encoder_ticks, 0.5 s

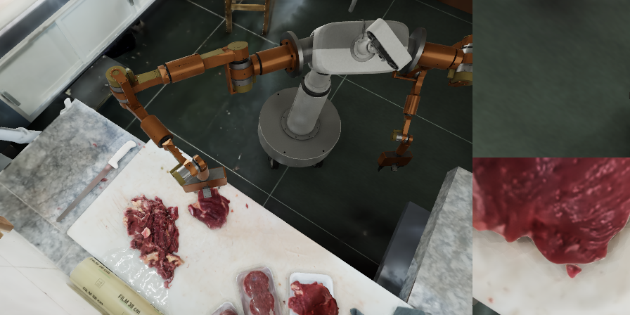R joints 67 6 -23 -107 94 91 30, 616 -560 23, 0 -1 -100, 16 -99 1, 84. L joints 73 98 -94 -82 9 44 -16, 377 462 -520, 24 -1 -97, -1 -100 1, 84. Base. Head -47 40. Camera 948 -458 1141, -38 1 -93, 4 100 0
2807,2117,1786,835,3116,3081,2393,84,2876,3161,977,1110,2147,2551,1871,84,0,0,2048,1510,2505

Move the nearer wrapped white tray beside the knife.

2840,2117,1811,835,3135,3135,2393,84,2876,3161,977,1110,2147,2551,1871,84,0,0,2048,1511,2504
